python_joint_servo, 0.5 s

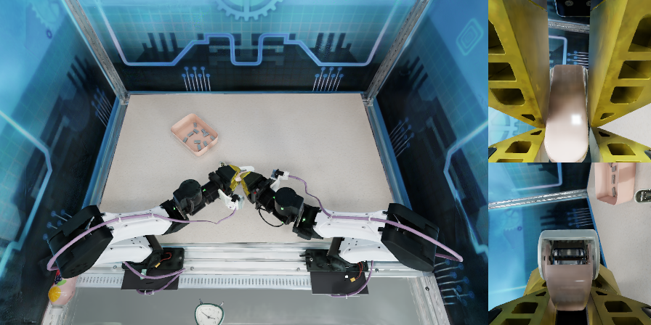R joints 64 70 22 40 18 97, 208 6 194, 69 72 -13, -15 -3 -99, 22. L joints -52 68 17 47 -4 82, 233 27 189, 67 -74 -8, -15 -2 -99, 27. Camera -169 -1 944, 50 1 -86, 1 -100 0
right.servo_j([1.110, 1.220, 0.386, 0.703, 0.312, 1.692])
right.gripper.move(0.022)
left.servo_j([-0.908, 1.190, 0.290, 0.823, -0.064, 1.430])
left.gripper.move(0.027)

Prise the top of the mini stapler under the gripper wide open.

right.servo_j([1.099, 1.155, 0.357, 0.677, 0.221, 1.690])
right.gripper.move(0.016)
left.servo_j([-0.846, 1.164, 0.283, 0.813, 0.096, 1.445])
left.gripper.move(0.000)
